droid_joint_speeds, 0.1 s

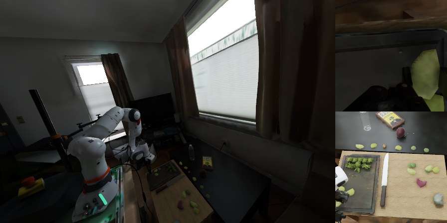R joints 38 60 8 -132 24 194 22, 297 268 87, 0 2 -100, 8 100 2, 29. Camera 255 -620 885, 37 90 -22, 89 -41 -18

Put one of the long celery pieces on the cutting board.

[-0.08, 0.24, 0.04, 0.18, -0.08, 0.09, -0.02, 1.00]
